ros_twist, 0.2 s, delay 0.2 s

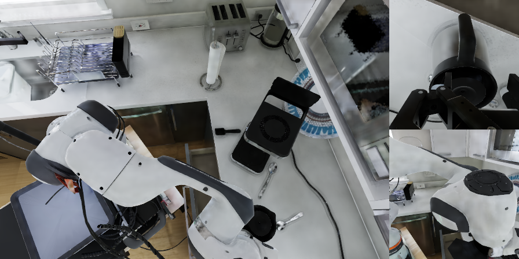R 246 -524 235, 28 -5 -96, 19 98 1, 72. Camera 149 -369 1008, 24 32 -92, 79 -61 0

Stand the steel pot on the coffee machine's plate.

twist: {linear: {x: -0.004, y: 0.001, z: 0.002}, angular: {x: 0.02, y: 0.00, z: 0.00}}
gripper: {position: 0.072}
